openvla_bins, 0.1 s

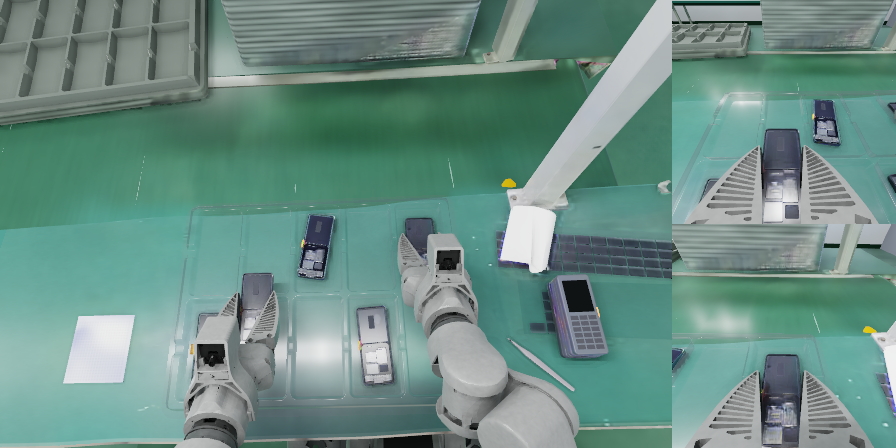R 155 31 753, 2 -44 90, 100 -3 -4, 55. L -132 126 675, 2 -45 89, 100 -3 -3, 50. Camera 732, -5 -39 -92

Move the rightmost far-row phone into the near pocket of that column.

128 128 128 128 128 128 119 127 138 133 128 128 127 85
